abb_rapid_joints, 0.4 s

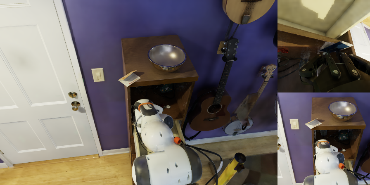R joints 16 2 -11 -134 90 162 -106, 616 53 239, 64 37 -68, -50 87 0, 26. Camera -172 119 1278, 70 -5 -71, -7 -100 0
MoveAbsJ [15.8,1.7,-10.8,-133.7,89.9,162.0,-106.3], vmax, fine, tool0;
g_MoveTo 25.5;

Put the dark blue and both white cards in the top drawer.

MoveAbsJ [16.5,0.3,-10.2,-137.4,87.6,164.1,-104.0], vmax, fine, tool0;
g_MoveTo 24.9;
